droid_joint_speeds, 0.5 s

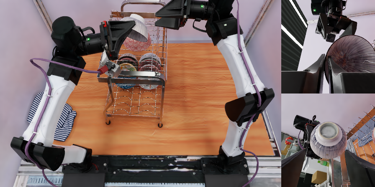R joints 18 109 128 -11 -66 67, 360 -9 516, 10 99 5, 50 0 -86, 74. L joints -16 74 88 -5 64 94, 300 77 533, 17 -98 7, 21 -4 -98, 7. Camera -189 30 962, 51 3 -86, 1 -100 -3

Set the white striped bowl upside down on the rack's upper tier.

[0.13, 0.16, 0.23, -0.07, 0.16, -0.01, 0.14, 0.00, 0.00, 0.00, -0.01, -0.01, 0.00, 1.00]
